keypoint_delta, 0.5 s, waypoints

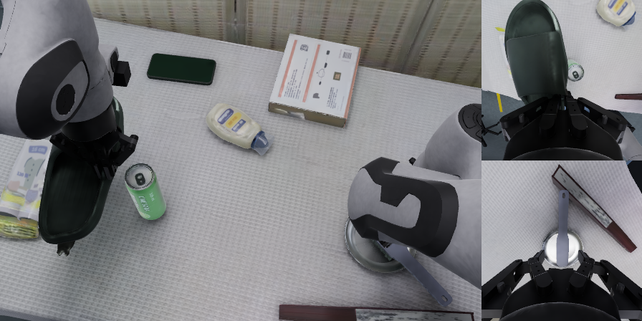R 282 769 292, 0 100 0, -82 0 -58, 72. L -215 649 347, -2 99 -13, 99 1 -11, 6. Camera 867, 0 87 48, 100 0 0

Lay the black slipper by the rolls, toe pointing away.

R500500500504500503496500497 L445540468489500497502500500
